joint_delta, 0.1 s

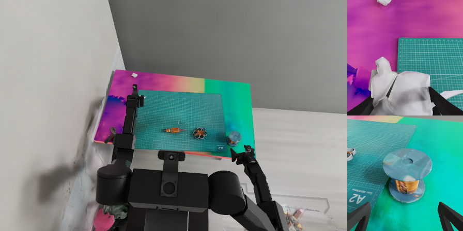R joints 25 44 -7 -97 -40 17 7, 342 -386 50, 88 29 -38, 30 -95 -1, 84. L joints 33 -8 -4 68 8 3 -55, 631 256 77, 72 3 -70, 4 -100 -1, 54. Camera -159 -8 1228, 51 1 -86, 7 -100 2

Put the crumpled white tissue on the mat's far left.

R500500500500500500500501 L520541478449479522522496
